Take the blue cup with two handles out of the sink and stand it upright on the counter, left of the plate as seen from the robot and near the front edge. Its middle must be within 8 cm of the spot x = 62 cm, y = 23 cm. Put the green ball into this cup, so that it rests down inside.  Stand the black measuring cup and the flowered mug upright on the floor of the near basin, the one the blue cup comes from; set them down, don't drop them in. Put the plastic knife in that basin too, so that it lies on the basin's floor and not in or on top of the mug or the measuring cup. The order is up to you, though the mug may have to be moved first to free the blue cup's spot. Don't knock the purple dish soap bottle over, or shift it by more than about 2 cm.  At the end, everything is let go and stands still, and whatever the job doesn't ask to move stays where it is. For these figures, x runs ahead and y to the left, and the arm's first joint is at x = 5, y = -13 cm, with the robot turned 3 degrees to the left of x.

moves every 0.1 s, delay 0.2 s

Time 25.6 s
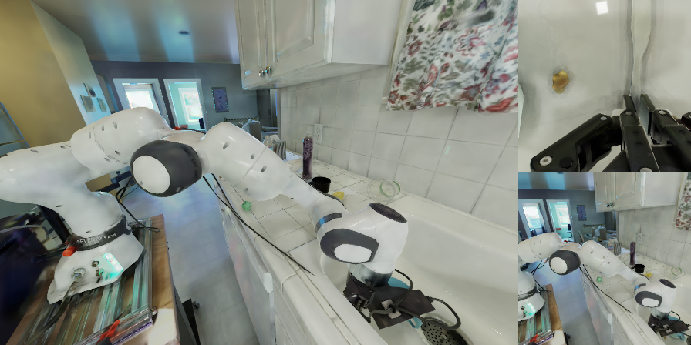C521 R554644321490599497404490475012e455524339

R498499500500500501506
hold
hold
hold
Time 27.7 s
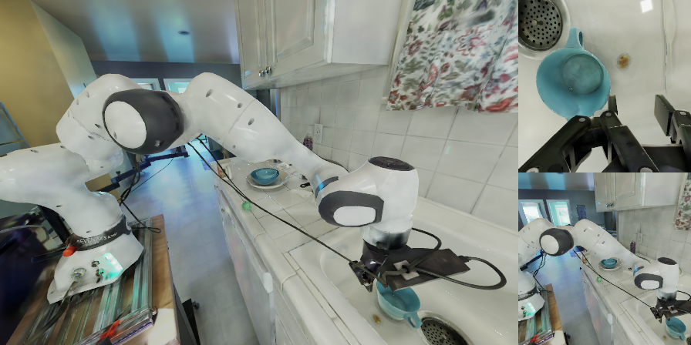C521 R569616323514599501402514487040e452503340

R523508503501504492500
R524508503501504492500
R522508503501504493500
R519508503501503494500
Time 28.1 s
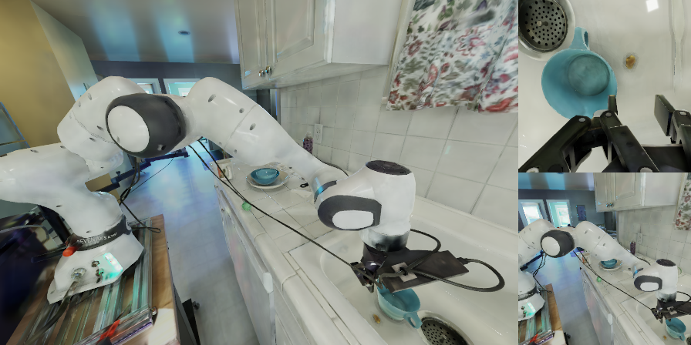C521 R571617324517599501402517489040e452505340

R517507502501503495500
R516506502501503495500
R515506502501503495500
R515506502501502496500
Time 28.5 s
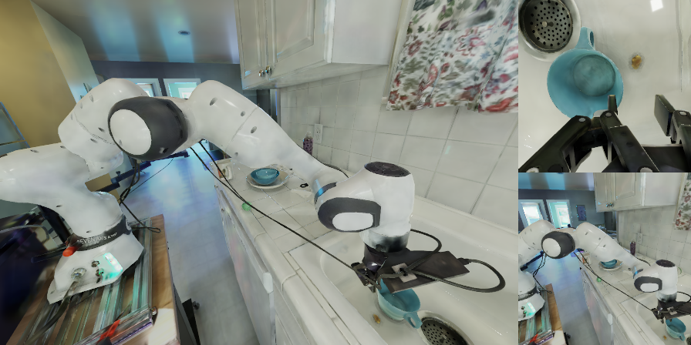C521 R572617324518598502402518490040e453506340

R512506501501502497500
R509505500
R506503499
R502500498
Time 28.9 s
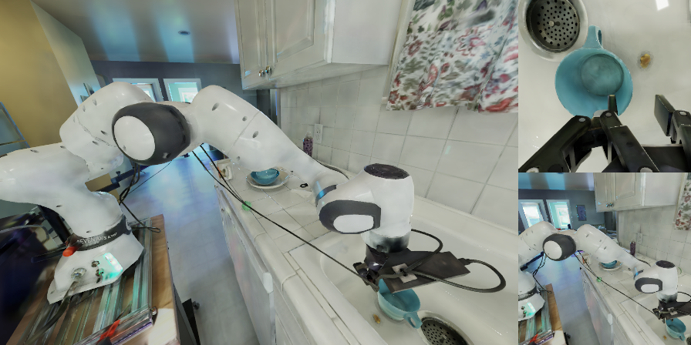C521 R575619325521598502403521492040e453508340

R500498498
R499497499
R498498500
R497499501
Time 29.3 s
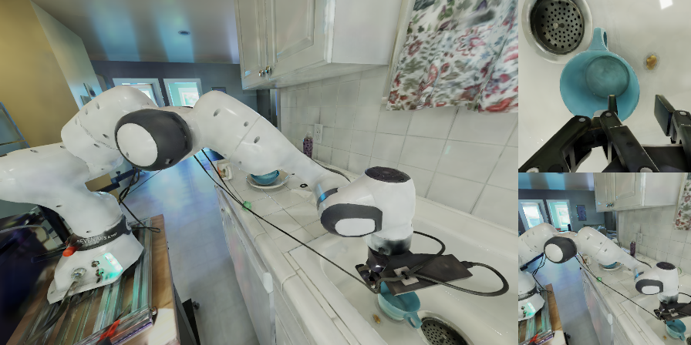C521 R576619325522597502403522493040e454510339

R497500501
R497500500
R497500500
R497500500
R497500500
R497500500
R497500500
R497500500
R497499500
R497499500
R498498500
R498498500
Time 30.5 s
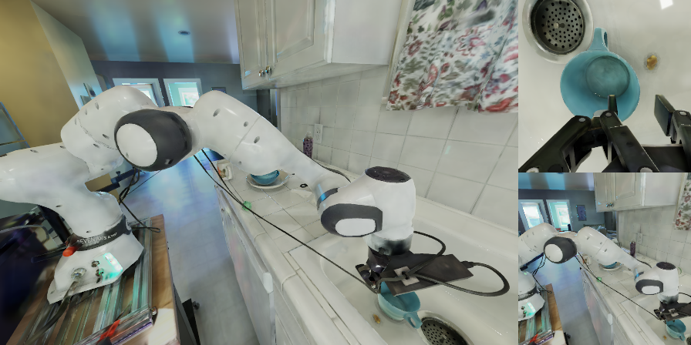C521 R576619325522597502403522493040e454510339

R498498500
R498498500
R499498500
hold
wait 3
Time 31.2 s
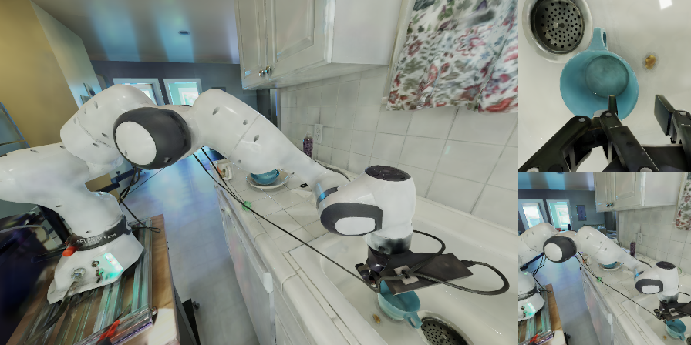C521 R576619325522598502403522493040e453510339

hold
R501516500
R503530500
R505539500
R508540499
R513535499
R516525499499500496492
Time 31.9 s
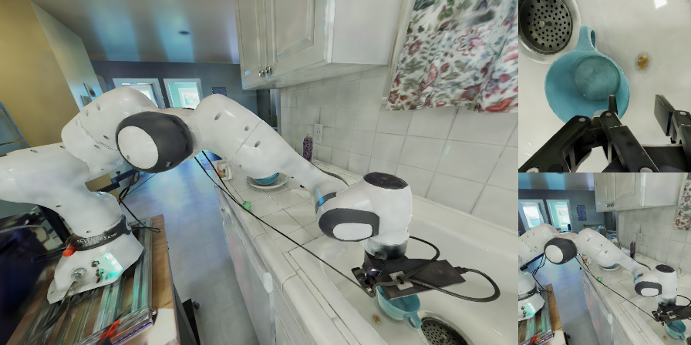C521 R573625325519598502402519493040e454512339

R517516499499500496492
R516509499499500495461
R516506499499500496468
R514505499499500496470
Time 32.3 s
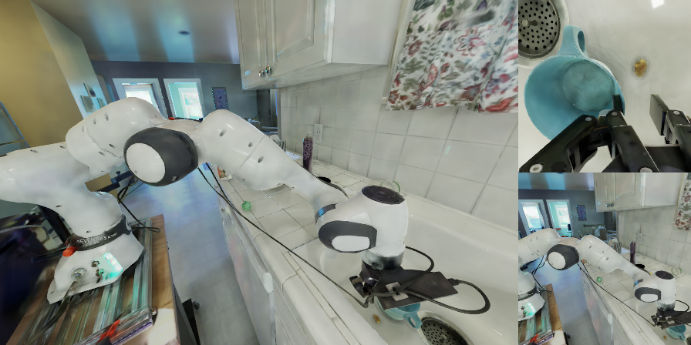C521 R573631325518598502402519493031e455518339

R513505499499500496480
R512506499499500496490
R510507499500500497495
R508508499500500497495
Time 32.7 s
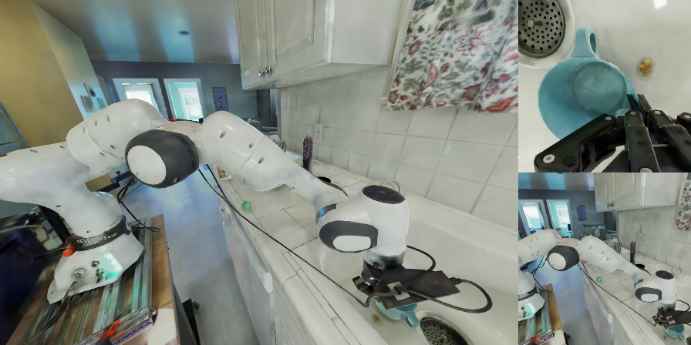C521 R575631325520598502402520493005e455519339

R506508499
R504508499
R503508500
R502508500
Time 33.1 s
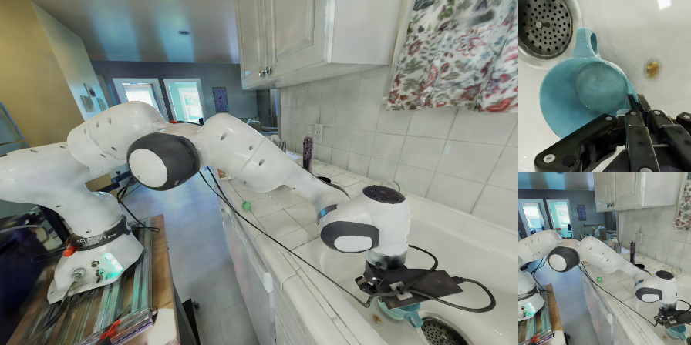C521 R576631325521598502403521493004e455520339

R501507500
R501497500
R501486500
R500467501
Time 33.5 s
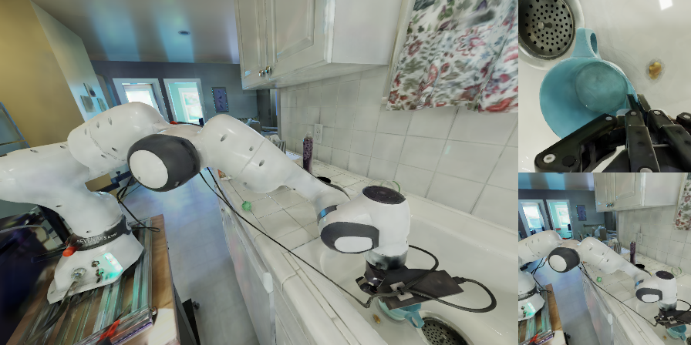C521 R577631325522598502403522493004e455520339

R499448501
R496431503
R490422505
R482421509
R476423512501500504496
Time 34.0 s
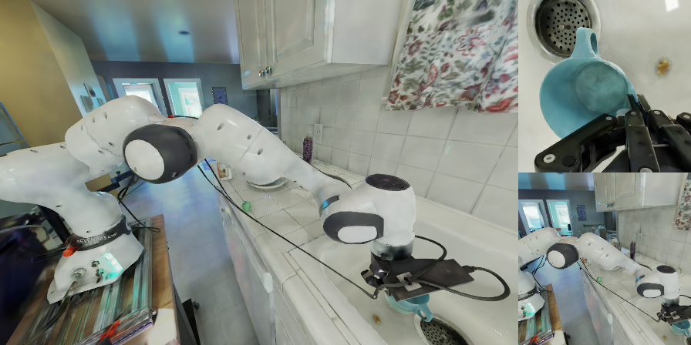C521 R580621324525597501403525492004e454514339

R469427516501501504496
R465430518501501504496
R468450515500501504496
R471468510500501504496
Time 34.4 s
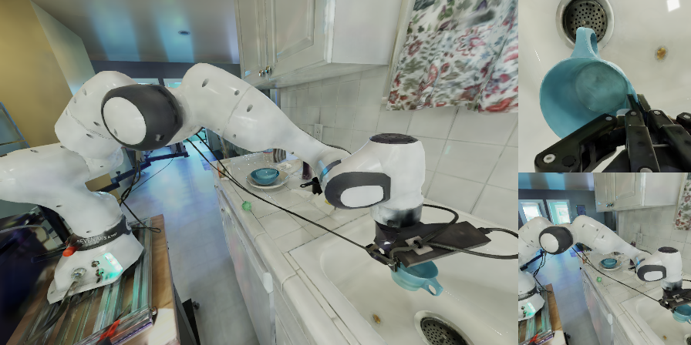C521 R579600327525597502404525491004e451500340

R476484505500502504496
R481493502501502503496
R484495500501502503496
R487493500
